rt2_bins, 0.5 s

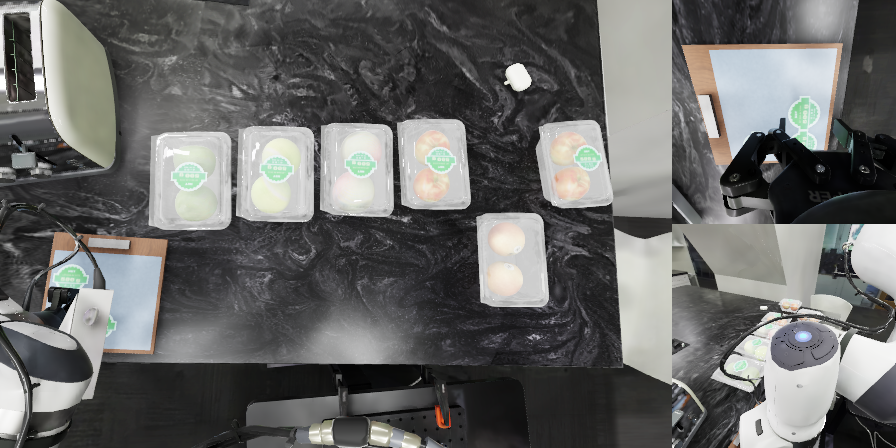R 384 529 40, -4 3 -100, -99 15 4, 68. Camera 461 173 700, 12 -11 -99, -6 -99 11

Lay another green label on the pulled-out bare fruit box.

0 128 129 118 128 129 130 57
